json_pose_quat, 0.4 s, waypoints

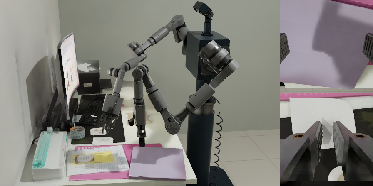R 530 174 50, 31 36 -88, 95 -20 25, 14. L 367 435 123, -4 0 -100, 2 -100 0, 81. Camera 512 1774 851, -10 -93 -34, -99 10 0
{"right": {"position": [0.530, 0.174, 0.050], "rotation": [0.040, -0.737, -0.630, -0.243], "gripper": 0.014}, "left": {"position": [0.367, 0.435, 0.123], "rotation": [0.001, 1.000, 0.008, -0.021], "gripper": 0.081}}

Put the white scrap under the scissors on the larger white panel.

{"right": {"position": [0.508, 0.197, 0.041], "rotation": [0.044, -0.733, -0.636, -0.239]}}
